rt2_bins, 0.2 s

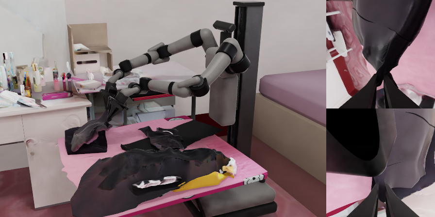R 613 -121 162, 29 32 -90, 96 -12 27, 9. L 635 44 170, 61 10 -79, -79 8 -61, 9. Camera 955 1703 825, -32 -88 -34, -94 34 0

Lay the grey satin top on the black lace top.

0 118 133 160 129 133 129 255 119 133 162 129 132 128 255
